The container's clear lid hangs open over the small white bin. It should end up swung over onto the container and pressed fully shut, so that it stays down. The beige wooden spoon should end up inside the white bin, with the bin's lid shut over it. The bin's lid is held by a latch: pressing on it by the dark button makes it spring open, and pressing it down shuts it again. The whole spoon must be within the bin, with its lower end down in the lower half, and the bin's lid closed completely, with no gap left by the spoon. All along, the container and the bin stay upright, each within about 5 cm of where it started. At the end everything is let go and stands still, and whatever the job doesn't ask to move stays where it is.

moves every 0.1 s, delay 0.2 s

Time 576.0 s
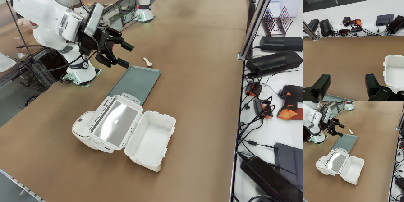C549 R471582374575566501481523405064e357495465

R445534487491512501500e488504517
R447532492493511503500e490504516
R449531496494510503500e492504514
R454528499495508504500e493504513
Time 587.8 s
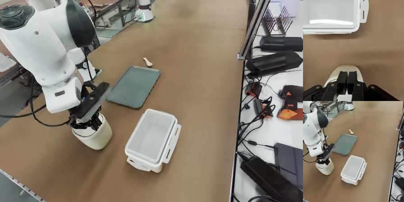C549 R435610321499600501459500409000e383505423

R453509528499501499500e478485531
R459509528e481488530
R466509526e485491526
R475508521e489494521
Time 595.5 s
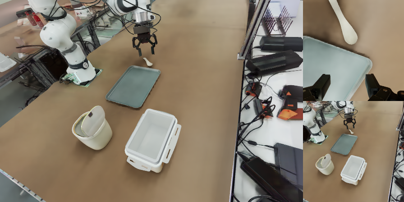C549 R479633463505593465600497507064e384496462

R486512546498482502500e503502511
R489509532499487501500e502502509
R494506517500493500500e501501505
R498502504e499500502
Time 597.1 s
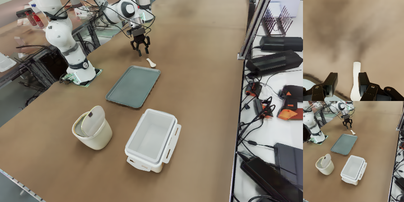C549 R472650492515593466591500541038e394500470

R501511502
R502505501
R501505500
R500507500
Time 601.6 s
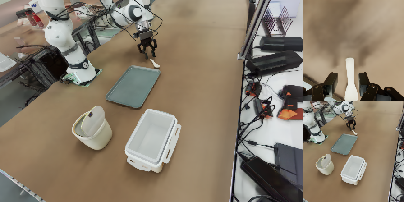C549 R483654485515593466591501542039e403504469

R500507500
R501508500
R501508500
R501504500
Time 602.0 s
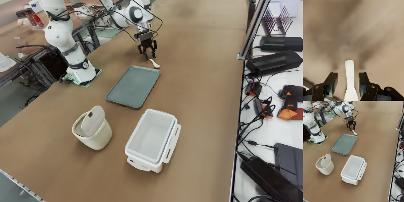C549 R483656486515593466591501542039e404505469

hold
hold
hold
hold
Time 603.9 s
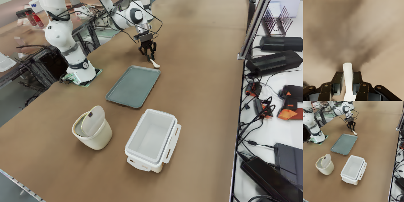C549 R484657486516593466591500542017e404505470

R496450500
R497469499
R498493500
R499509500
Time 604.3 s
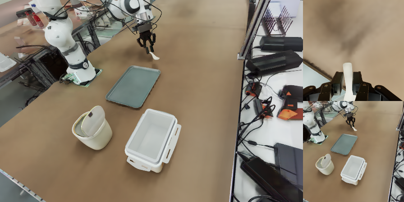C549 R484640486516592466591500542017e394500468

R502504500
R502498499
hold
hold
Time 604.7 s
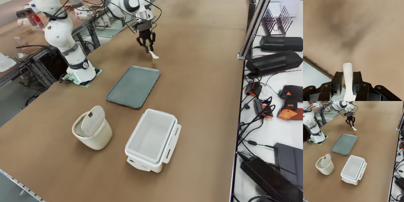C549 R484640486516593466591500542017e392499468

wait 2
R501499495501502500490e499500498
R504495479502509500490e497498494
R507489457505518499490e492496488
R509482436508526498490e487494484
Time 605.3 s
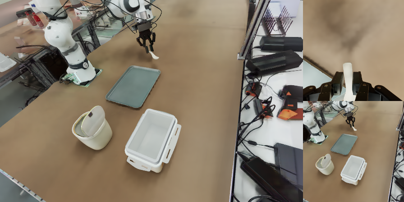C549 R484640484515593466592500539017e392499467

R506478421510532497490e482493481
R500475410512537495490e478493482
R492472402514541493490e473493483
R483469396515543490490e468494486
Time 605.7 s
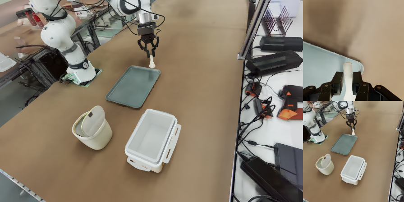C549 R486632454505596473600493495017e386497460

R473466394516545488490e466495491
R463463395516546485490e465496498
R454461399514545482490e465497505
R445459405512544480490e466499511
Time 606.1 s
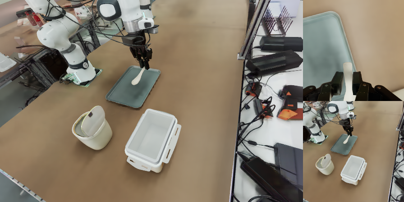C549 R477618407509599490570487430017e373495455

R439460413510542479490e470500515
R436461423508538479490e476501518
R436463435506534480490e481502520
R440467449504529482490e485503520
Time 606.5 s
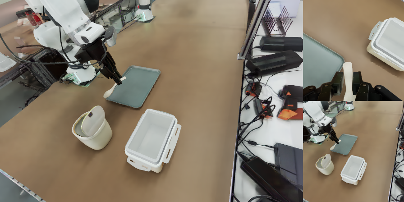C549 R451600366534594492505490401017e360494460

R449473462502523485490e489503518
R462480475501516489490e493502514
R478489486500509493490e497501508
R494496496500503497490e499501503
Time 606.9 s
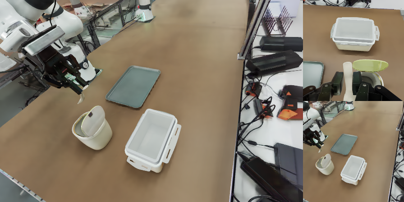C549 R426587345550584479463499407017e354495467

hold
R502500500
hold
hold
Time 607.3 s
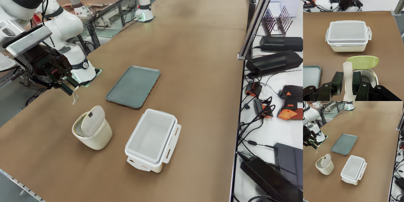C549 R422585343552582476458500409017e353495469

R502507492
R503515485
R504522479
R505521478
R504520481
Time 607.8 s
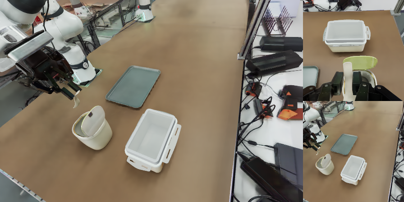C549 R423589340552582476458500409017e355495464

R503522483
R502525490
R501526494
R499527499
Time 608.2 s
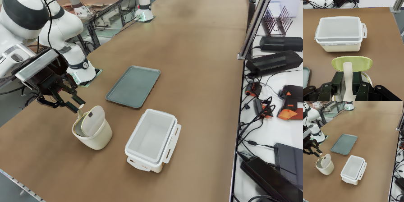C549 R424599333552582476458500409017e361494453

R498528499
R499528500
R500528499
R499528500
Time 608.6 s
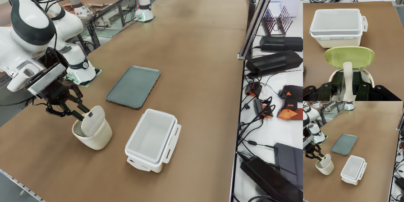C549 R423611332552582476458501409017e365495447

R498528499
R499525499
R500521499
R500516499
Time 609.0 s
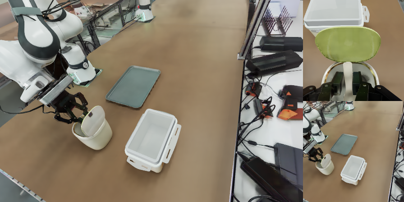C549 R423623333552582476458501409017e370496440

R500513499
R500510498
R500509499
R500506499
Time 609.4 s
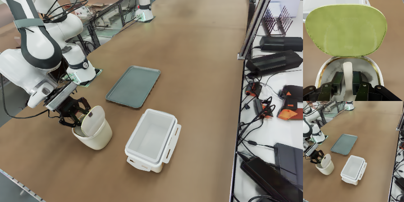C549 R422630333552582476458501409017e374498436

R501505499
R501506499
R500508499
R499508499
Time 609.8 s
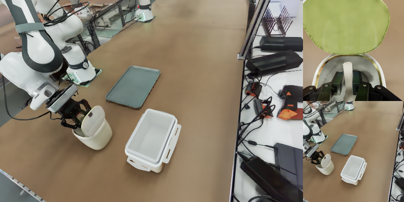C549 R422632333552582476458500409017e375499434

R500504498
hold
hold
hold
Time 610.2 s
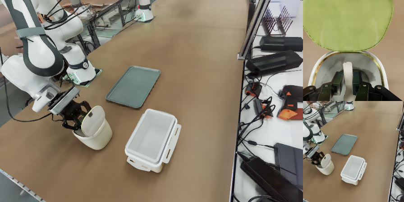C549 R422635333552582476458500409017e377499432

hold
R500500500500499500514
R500500500500499500514
R500500500500500500514
R500500500500500500508
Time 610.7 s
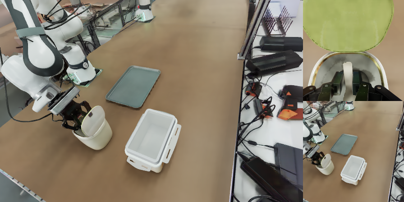C549 R422635333552582476458500409019e377499432

hold
hold
hold
hold
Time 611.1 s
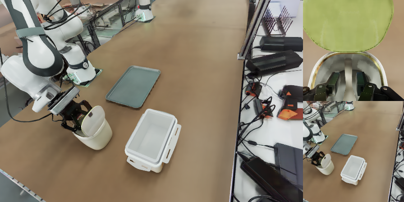C549 R422635333552582476458500409031e376499433

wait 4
R499489500500500502500
R498479501501500503500
R499462502502500504500
R497456504502499505500
R498454503504499509470
R501456503506500512470
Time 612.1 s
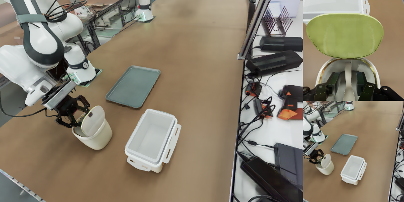C549 R422624332548584477458499409031e372497439

R503458500507501515472
R504457498507501515479
R503463498507500514486
R503468498506500512493
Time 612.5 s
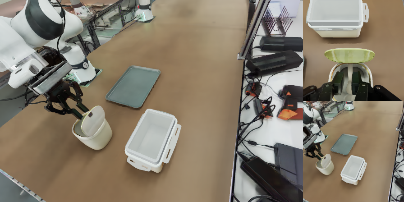C549 R423605332533593484459499409011e366495447

R502485499503500507500
R499497499
R497503501
hold
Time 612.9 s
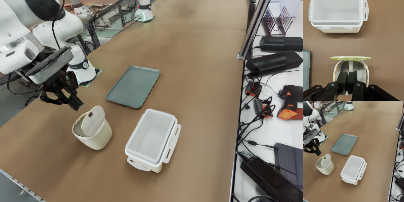C549 R424594332520597490459500409000e367495446

hold
hold
hold
hold
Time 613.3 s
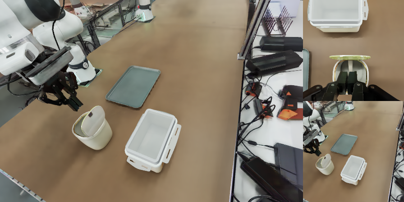C549 R424595332520597490459499409000e368495446

R509499497502500503500
R518498492503501506500
R525498487504501509500
R524500486504501509500
R522502487505501509500
R523503488504500509500
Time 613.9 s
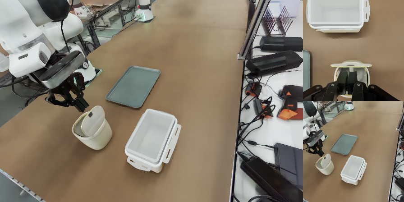C549 R431594329512599494458500409000e374497439

R518512490503500507500
R512518493502501504500
R497520499
R489517503
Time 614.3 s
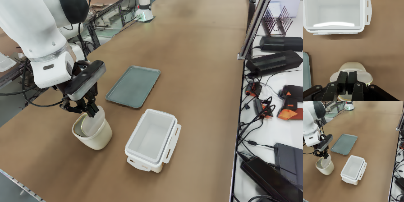C549 R439598325501600500458500409000e383502430

R480509508
R476503510
R476500511
R476504511
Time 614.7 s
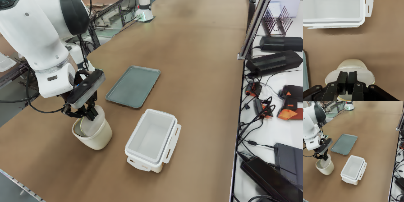C549 R434604327500600501458501409000e382501430

R477509510
R477511509
R478513509
R479514509
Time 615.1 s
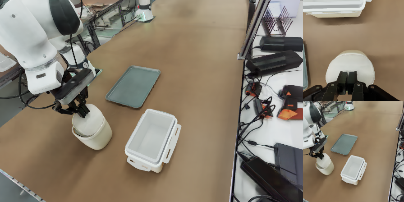C549 R424606332500600501458501409000e376498436

R481517508
R484517506
R491511503
R494510502
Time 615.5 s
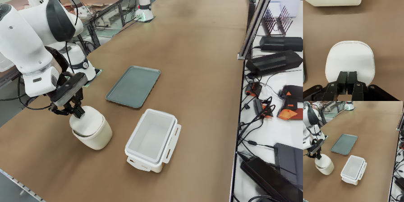C549 R416612336500600501458501409000e373497439

R494510502
R492513503
R494511501
R497505500
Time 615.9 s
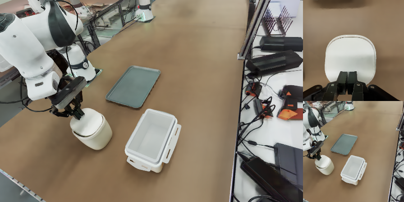C549 R413616338500600501458501409000e373497439

R498505500
R498506500
R497508500
R497508499
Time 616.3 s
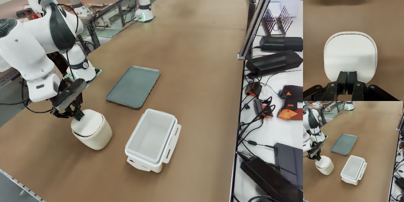C549 R411619338500600501458500409000e372497439

R497508499
R499506499
R500503499
hold
